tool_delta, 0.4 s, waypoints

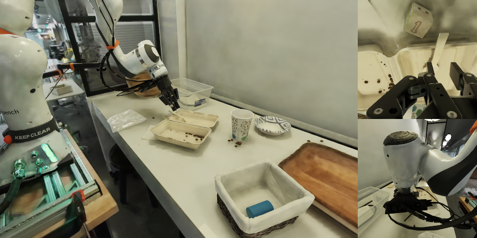R -35 355 828, 40 88 -25, 51 2 86, 30. Camera 430, -2 45 89, 100 5 0

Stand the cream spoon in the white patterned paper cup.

R531499493506502498499
